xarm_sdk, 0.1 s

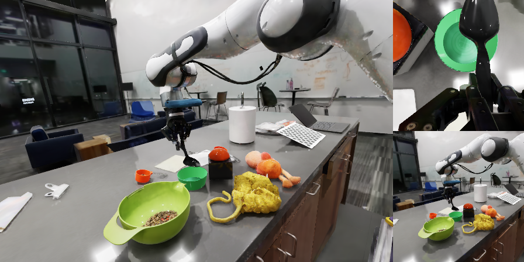R 664 29 143, -26 7 -96, 15 99 3, 21. Camera 106 410 382, 74 -62 -26, -66 -75 -6
arm.set_servo_cartesian([664.3, 28.6, 143.3, 178.3, -15.3, 171.5])
arm.set_gripper_position(200)

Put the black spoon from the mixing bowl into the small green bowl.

arm.set_servo_cartesian([680.3, 18.6, 145.1, 179.9, -13.8, 171.5])
arm.set_gripper_position(0)
